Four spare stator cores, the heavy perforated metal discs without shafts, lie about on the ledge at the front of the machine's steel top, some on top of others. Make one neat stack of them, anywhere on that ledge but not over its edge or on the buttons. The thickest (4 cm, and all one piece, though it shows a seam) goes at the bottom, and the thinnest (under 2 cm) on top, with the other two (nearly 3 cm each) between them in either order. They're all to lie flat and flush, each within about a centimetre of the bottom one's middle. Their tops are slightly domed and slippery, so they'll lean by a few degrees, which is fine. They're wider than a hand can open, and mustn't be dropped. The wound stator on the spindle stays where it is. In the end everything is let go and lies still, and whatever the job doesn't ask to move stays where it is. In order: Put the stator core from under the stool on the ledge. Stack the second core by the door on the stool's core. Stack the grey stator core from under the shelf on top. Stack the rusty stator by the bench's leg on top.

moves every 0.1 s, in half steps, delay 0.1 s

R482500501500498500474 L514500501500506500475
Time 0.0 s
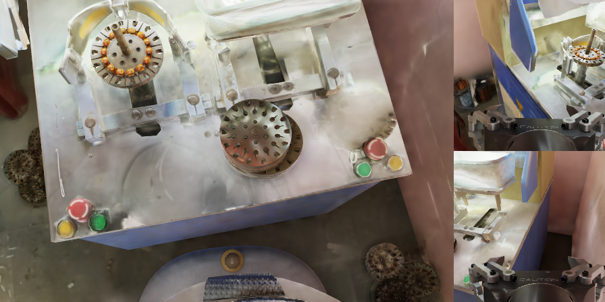C576 R608664302462557573590503544102e615630160 L393663290529557577593501464101e400626148

R466500502500494500474 L528500502500512500475
R426500504500480500481e523458513 L558500507500524500481e475464515
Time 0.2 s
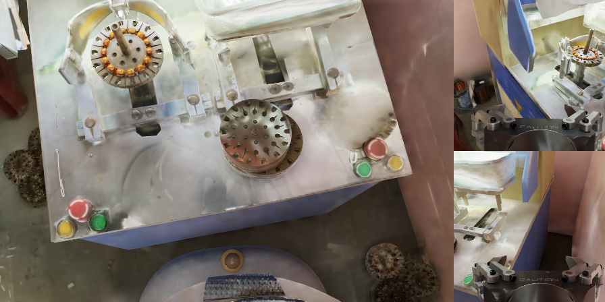C576 R605664302461557572589503546081e616629160 L395663291531557576592501461082e399624149

R399500506500466498495e540444530 L584502509500532500494e465456524
R370504504498450496500 L612502510500542500500
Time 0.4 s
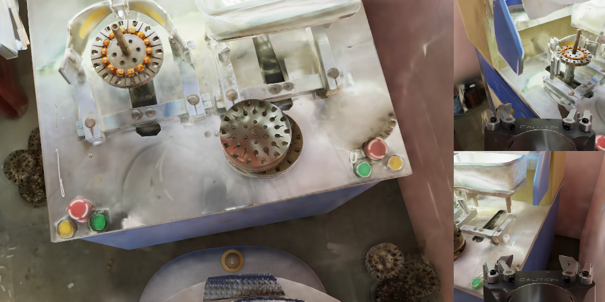C576 R595664303453557568583502556076e620625163 L404664292540557572587501451077e396621151

R353502506498440496500 L628500511500548500500
R337502507498430496500 L646502512498554500500
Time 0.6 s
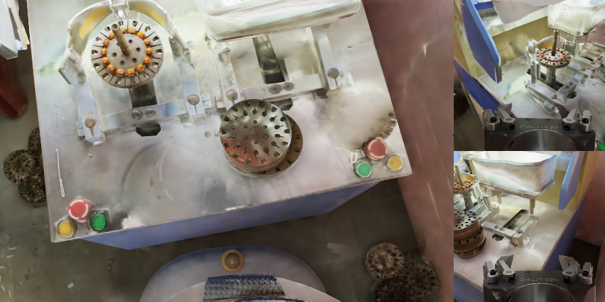C576 R580663304441558556570501572076e627622172 L416663293551556565577502437076e390619157

R333502506498426496500 L656502513498556500500
R339502507498426494500 L663502513498556502500
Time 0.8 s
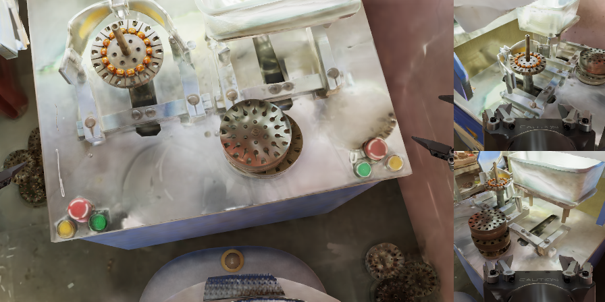C576 R562664304429559538548501588076e636619188 L432663294563557553563501423076e382618166

R345502507499426490500 L666502512498556506500
R361502508497430480500 L666502512493550516500
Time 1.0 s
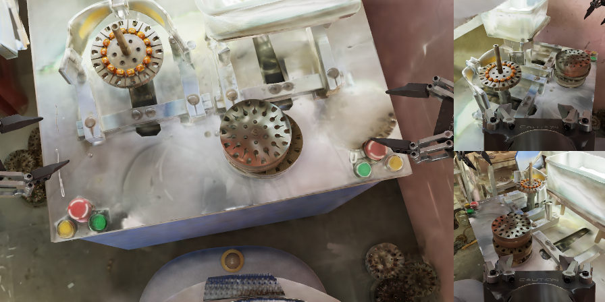C576 R546664304423562518522500597076e642616210 L449664296571559539547501412076e374617181

R377502507496436472500 L662500511489546521500
R407502509496450468500 L654500509489538525500
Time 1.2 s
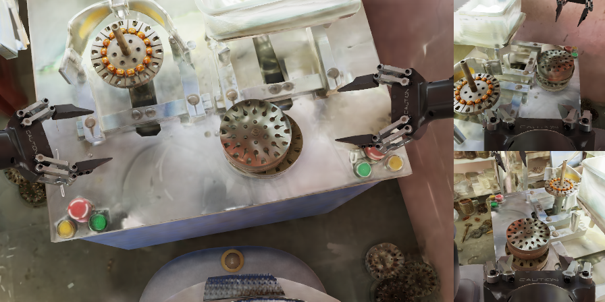C576 R533665304428570498499501600076e642611234 L465664297571566524532500405076e368615202

R429506510496462464500 L642508512486530529500
R463522508498478466500 L624524509488520531500
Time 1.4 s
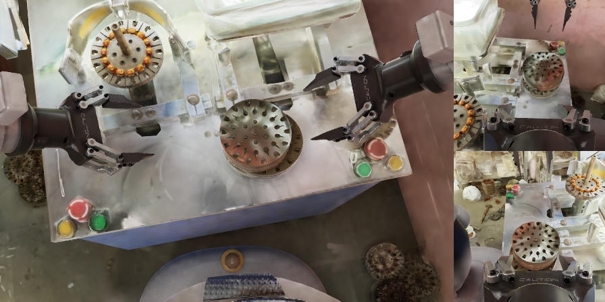C576 R526666305439578487485505599076e638607252 L481664299567573514522498402076e368607225

R486534505502490468500 L600548508488508533500
R500544502502498474500 L566562504488502529500
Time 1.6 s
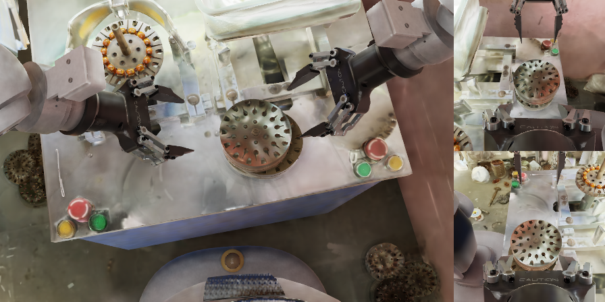C576 R525669306450585486482506598076e634604261 L492668300558581509519497402076e374594244

R498544498501498480500 L550558503493502522500
R500538496501500490500e487476517 L524542503495500510500
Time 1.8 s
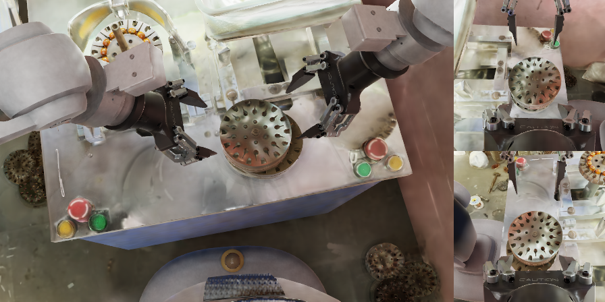C576 R524674306456589486482506598076e632603265 L497674300552585506519496402076e381586255

R498528496e492476508 L508532498e531466524
R502514498 L500516502e518470507
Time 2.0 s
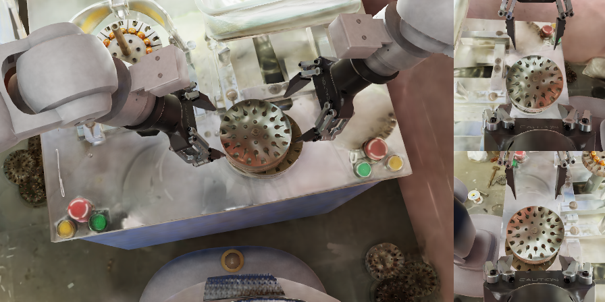C576 R524677306457589486482506598076e631601266 L499677300551586505519494402076e384582259

R500504498 L496506500
hold
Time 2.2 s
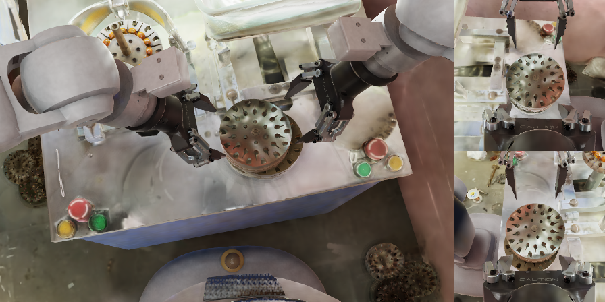C576 R524677306457589486482507598076e631600265 L498678300551586505519495402076e385580259

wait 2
R498502496 L500502500
R498502494 L502502498
R500514494 L504516496e520470507
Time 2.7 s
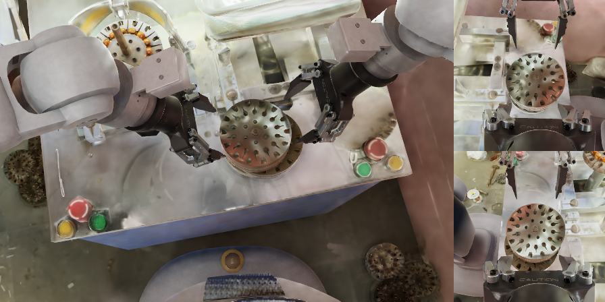C576 R524677305457589486482506598076e631600265 L498678300551586505519495402076e386579260

R500528494498500498500e496486504 L504528494e527464514
R500540494e494486508 L498542492
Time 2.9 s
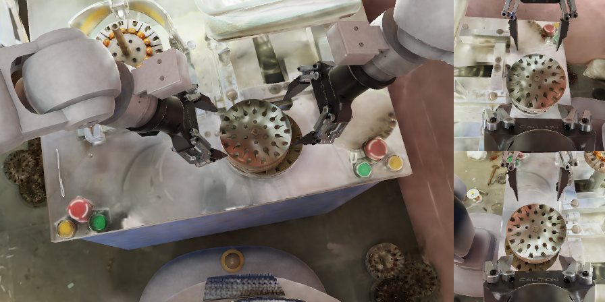C576 R524680305457589486482507598076e630600266 L499680300551586506519495402076e388577261

R502542498 L498546496
R496534498 L506536496e531480526
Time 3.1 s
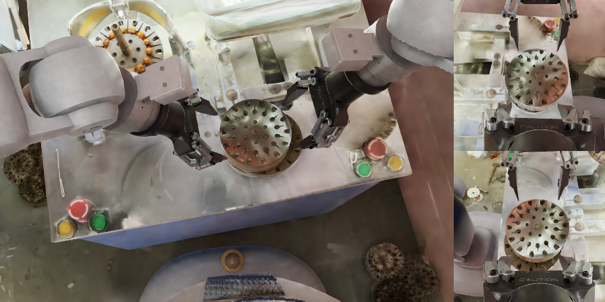C576 R524684305458589486482507598076e630599267 L499685300551586505519495402076e390576263

R488524495 L512524499e539468524
R484510495e487482513 L512510503
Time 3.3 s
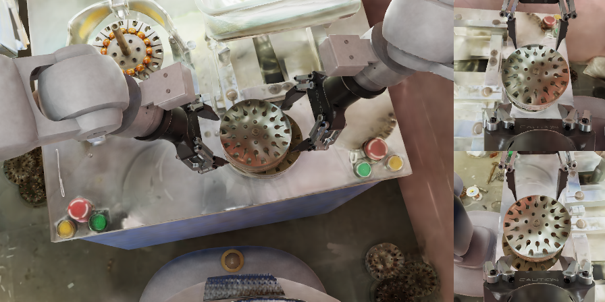C576 R523686304458590486482507598076e629599268 L501687300551586505519495402076e393574265

R484500495e487474511 L514500503
R486492497 L518492505e529472512
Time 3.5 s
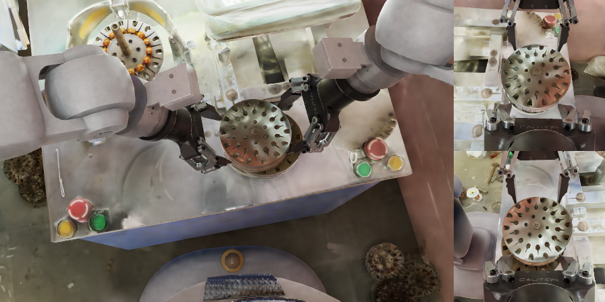C576 R522687304458590486482507598076e628597269 L501687300550586505519494402076e395572266

R482490495 L520488505e535466510
R478486495 L522484507
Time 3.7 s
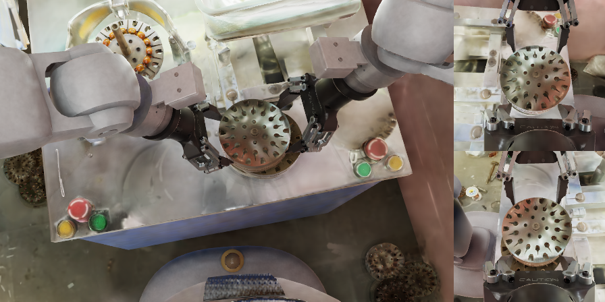C576 R521687304459590486483508598077e627596270 L502688300549587504519494402077e398570267

R476482493e485468509 L524480507
R476470493502496504500e486460503 L524468505
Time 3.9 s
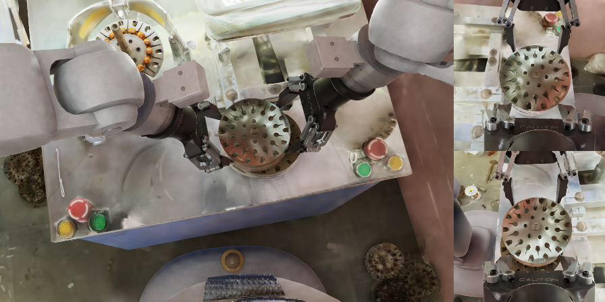C576 R521686304460590486484508598078e626594270 L501688300547588504520494402078e399568267

R480460491502494504500 L524454503502502494500e517464483
R455460481502496506500 L498452496504504494500e496462458
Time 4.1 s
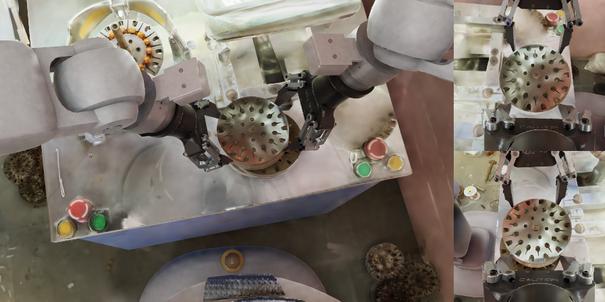C576 R520683305460591487484507598078e625591271 L501685300547588504521494402078e400566265

R429464474502496506500 L471456486506504494500
R392476460502494506500e441456551 L435470472504502494500
